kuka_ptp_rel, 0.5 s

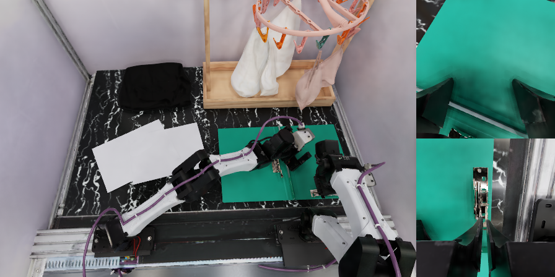R joints -8 56 32 -62 30 80, 124 -381 72, 0 -52 -86, -100 -1 0, 7. L joints -64 156 124 5 4 1, 300 -330 21, 33 -83 -45, -93 -37 1, 91. Camera -104 20 899, 48 -1 -88, -4 -100 -1

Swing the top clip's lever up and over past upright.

R: PTP_REL {A1 0.51, A2 2.94, A3 1.05, A4 0.64, A5 -1.33, A6 1.04}
R: GRIP(2.8)
L: PTP_REL {A1 0.47, A2 0.98, A3 2.01, A4 -1.00, A5 0.43, A6 0.21}
L: GRIP(91.2)
